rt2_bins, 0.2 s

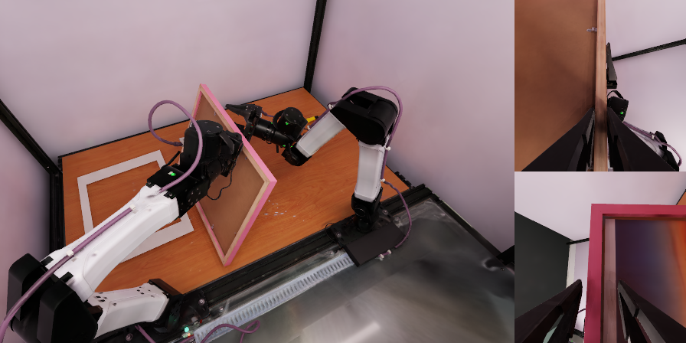R 368 -26 280, 57 76 32, -3 41 -91, 45. L 234 1 307, 66 -68 -32, 2 -42 91, 15. Camera -250 178 782, 59 -29 -76, -44 -90 0

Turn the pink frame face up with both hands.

0 128 131 130 128 128 128 122 128 128 128 128 128 128 255
